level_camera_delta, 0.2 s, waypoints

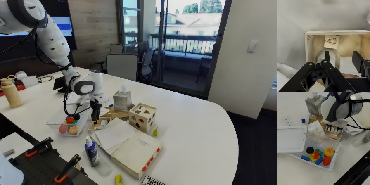R -293 584 753, -12 99 -4, -1 4 100, 45. Camera 666, -1 45 89, 100 1 0

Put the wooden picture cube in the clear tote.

R493491491497504500501
